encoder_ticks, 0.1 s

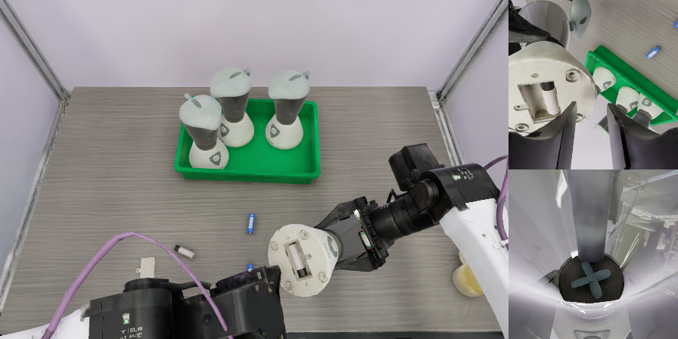R joints 11 80 76 -84 -48 73, 188 -118 259, -11 74 -66, -89 -36 -26, 61. L joints -80 80 91 -66 -12 90, 126 -16 297, 30 -53 -79, -13 80 -59, 28. Camera -3 7 850, 50 -1 -86, -1 -100 1
2168,2953,2918,1092,1496,2884,61,1135,2954,3088,1302,1908,3075,28

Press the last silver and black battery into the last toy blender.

2165,2955,2917,1097,1538,2875,20,1192,2953,3082,1242,1930,3032,28
